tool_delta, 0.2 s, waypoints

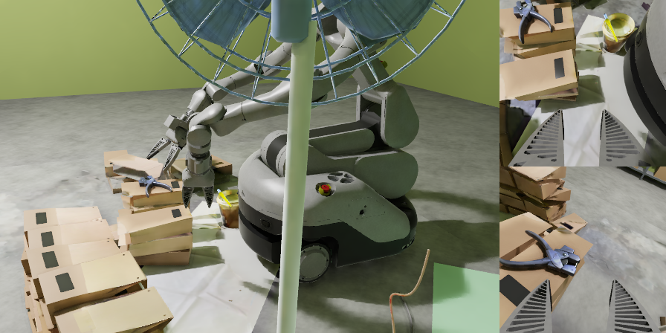R -396 646 1817, -57 74 -36, -72 -24 65, 104. L -179 651 1413, -9 91 40, 99 4 13, 68. Camera 936, 0 34 94, 100 0 0

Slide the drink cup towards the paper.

R451530467504494484502 L500500499499499500501
